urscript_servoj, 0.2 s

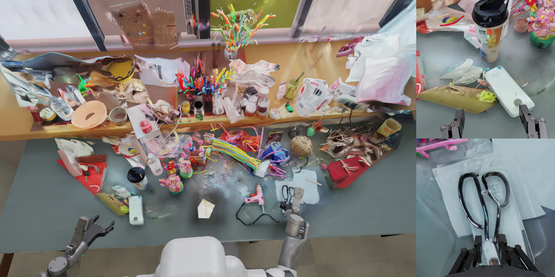R joints -22 10 27 -107 14 57 3, 332 -466 36, 53 -24 -81, -36 -93 5, 22. L joints 45 19 -58 -120 -14 29 -68, 264 427 206, 75 -31 -59, -38 -92 0, 72. Camera 73 -28 1323, 46 -2 -89, -5 -100 0
servoj([-0.3872, 0.1827, 0.4726, -1.8671, 0.2489, 0.9932, 0.0439]) # right
rq_move(178) # right
servoj([0.7775, 0.3278, -1.0200, -2.0940, -0.2381, 0.5142, -1.1793]) # left
rq_move(0) # left

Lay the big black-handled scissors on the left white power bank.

servoj([-0.3888, 0.1843, 0.4802, -1.8898, 0.2519, 1.0191, 0.0465]) # right
rq_move(255) # right
servoj([0.7803, 0.3299, -1.0116, -2.1024, -0.2356, 0.5119, -1.1837]) # left
